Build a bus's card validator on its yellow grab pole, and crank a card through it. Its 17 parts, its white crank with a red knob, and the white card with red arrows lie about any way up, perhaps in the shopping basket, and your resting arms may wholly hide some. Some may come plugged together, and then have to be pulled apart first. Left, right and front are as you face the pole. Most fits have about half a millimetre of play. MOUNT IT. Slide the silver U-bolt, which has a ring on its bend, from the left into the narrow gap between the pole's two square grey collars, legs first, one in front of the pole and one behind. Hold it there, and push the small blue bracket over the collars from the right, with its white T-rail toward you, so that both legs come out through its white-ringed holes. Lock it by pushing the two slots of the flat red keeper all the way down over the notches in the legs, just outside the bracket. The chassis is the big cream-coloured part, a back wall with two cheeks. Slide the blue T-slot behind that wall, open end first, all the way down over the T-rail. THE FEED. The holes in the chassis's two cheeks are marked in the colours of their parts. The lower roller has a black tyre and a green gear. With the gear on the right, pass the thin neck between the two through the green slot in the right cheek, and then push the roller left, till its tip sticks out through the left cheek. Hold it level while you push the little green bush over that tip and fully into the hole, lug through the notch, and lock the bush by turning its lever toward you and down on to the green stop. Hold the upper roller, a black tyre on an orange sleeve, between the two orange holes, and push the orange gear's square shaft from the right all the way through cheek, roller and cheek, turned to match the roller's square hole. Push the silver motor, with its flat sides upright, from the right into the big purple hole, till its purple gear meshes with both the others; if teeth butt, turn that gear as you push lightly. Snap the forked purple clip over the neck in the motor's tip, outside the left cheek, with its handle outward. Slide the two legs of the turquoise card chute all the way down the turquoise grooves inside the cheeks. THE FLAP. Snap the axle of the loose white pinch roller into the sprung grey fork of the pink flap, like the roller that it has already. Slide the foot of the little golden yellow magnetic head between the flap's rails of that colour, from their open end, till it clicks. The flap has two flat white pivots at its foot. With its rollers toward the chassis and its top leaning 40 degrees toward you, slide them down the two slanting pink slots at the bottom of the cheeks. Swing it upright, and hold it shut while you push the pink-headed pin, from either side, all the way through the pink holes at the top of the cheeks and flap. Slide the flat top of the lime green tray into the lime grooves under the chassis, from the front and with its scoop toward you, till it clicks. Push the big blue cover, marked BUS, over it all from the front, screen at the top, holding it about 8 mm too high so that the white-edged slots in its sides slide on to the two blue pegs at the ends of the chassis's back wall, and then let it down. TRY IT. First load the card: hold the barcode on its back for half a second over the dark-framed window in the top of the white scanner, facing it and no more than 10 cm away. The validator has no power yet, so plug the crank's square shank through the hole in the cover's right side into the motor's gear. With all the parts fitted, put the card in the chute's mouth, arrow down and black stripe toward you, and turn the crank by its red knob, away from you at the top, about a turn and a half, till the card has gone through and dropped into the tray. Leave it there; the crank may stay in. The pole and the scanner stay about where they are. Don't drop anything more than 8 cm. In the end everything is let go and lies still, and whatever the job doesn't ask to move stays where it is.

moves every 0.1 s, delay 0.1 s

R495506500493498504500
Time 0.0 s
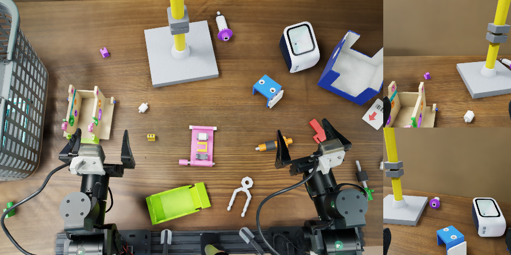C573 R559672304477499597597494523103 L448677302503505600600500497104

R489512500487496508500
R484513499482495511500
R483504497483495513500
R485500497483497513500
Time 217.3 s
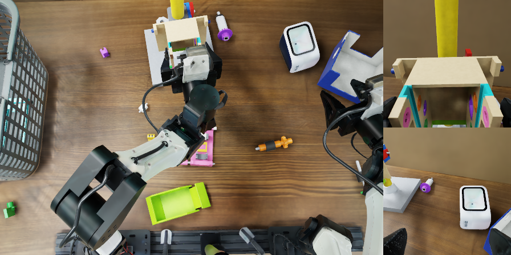C573 R581667324469533589595502532056 L496668351481505598598503519089

R535513495493509489470
R536514492491508489481
R534512492491507490495
R534513489491506490500
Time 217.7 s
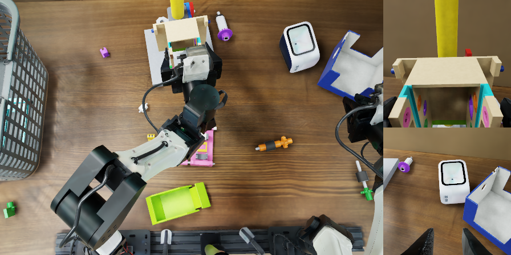C573 R592675321480546586598500522026 L496668351481505598598503519089

R534514486490506490500
R531513486490505490500
R530513484489504491500
R531514481488504492500
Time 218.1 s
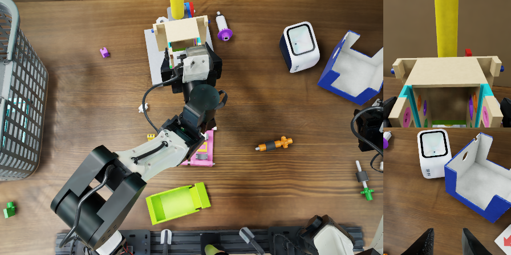C573 R600683315488559580599499515026 L496668351481505598598503519089

R529512481489503492500
R528513478488502493500
R527513475486501495500
R526512477487500495500
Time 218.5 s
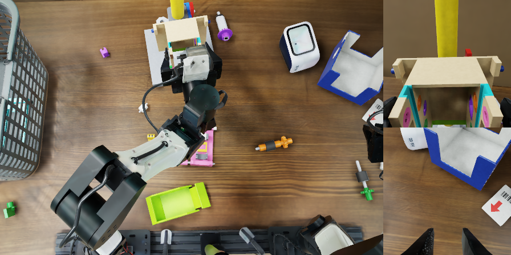C573 R608690306493572569600501509026 L496668351481505598598503519089

R525511475487498496500
R524512472486498498500
R522510474488497498500
R522511472488496500500
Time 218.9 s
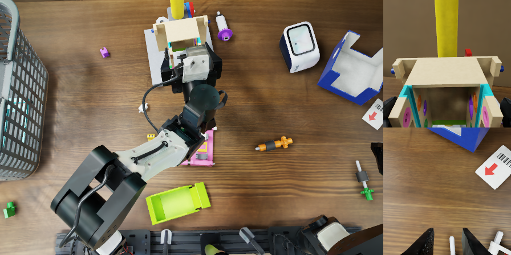C573 R614696297491583555600506508026 L496668351481505598598503519089

R522511469487495503500
R520510473489495502500
R518510472490493503500
R516510467490493506500
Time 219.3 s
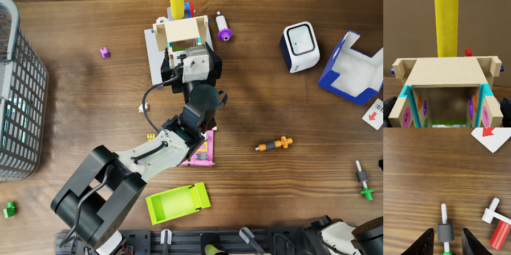C573 R619700287483589543599515508026 L496668351481505598598503519089

R515510471492493506500
R512511473494492506500
R508509475495492507500
R507509476496493507500
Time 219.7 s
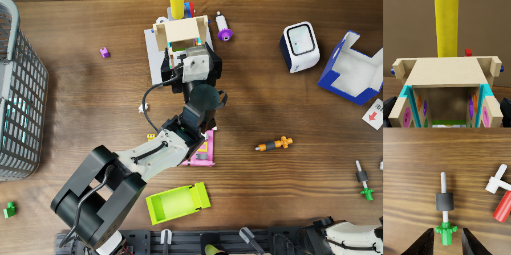C573 R621705277471590533596528509026 L496668351481505598598503519089

R507508480497493506500
R504509486499494504500
R503509491500495503500
R501508493500496502500
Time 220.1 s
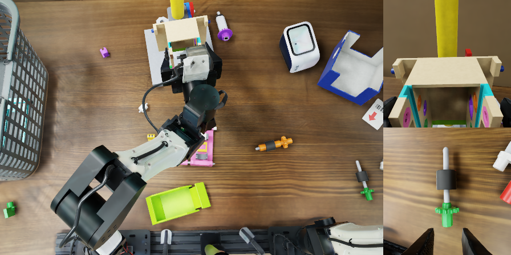C573 R622708272464589529593534513026 L496668351481505598598503519089

R500508494500497502500
R499508495500498503500
R498509495500498503500
R498510494500498503500
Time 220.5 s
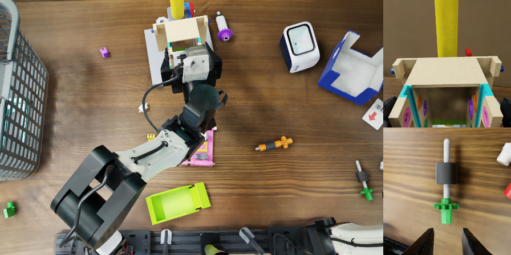C573 R622710270461588527592536514026 L496668351481505598598503519089

R498508495500498503500
R497506496
R498504498
R498503498
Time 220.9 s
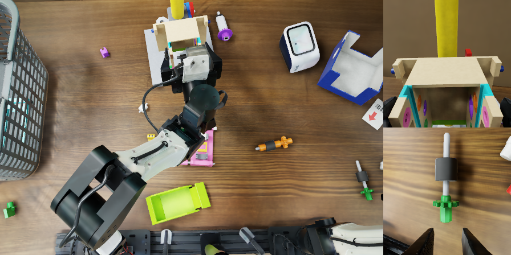C573 R622711269460588527591538515026 L496668351481505598598503519089

R498503498
R498503498
R498502499
R498501499
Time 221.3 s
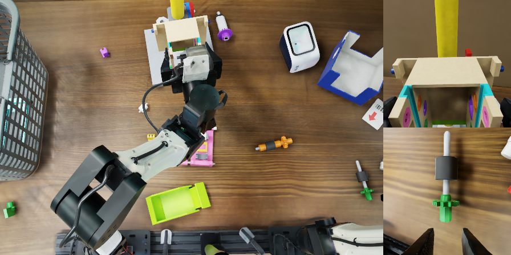C573 R621712269459587527591538515026 L496668351481505598598503519089

hold
hold
hold
hold
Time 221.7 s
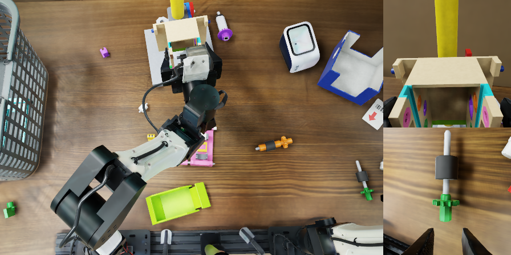C573 R621712269459587527591538516026 L496668351481505598598503519089

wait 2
R496494498502501492514
R493488496503501484514
R494483495505500476507
R497481496505500473500
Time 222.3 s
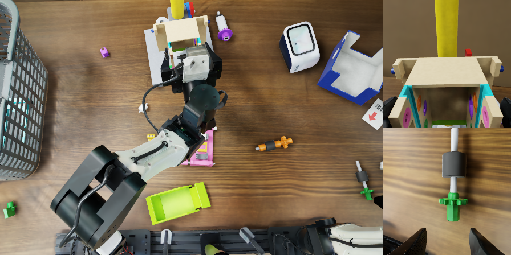C573 R618710267469591529595527516039 L496668351481505598598503519089

R496489496504500474500
R495494496504500475500
R497500498503500481500
R499502500502499487500
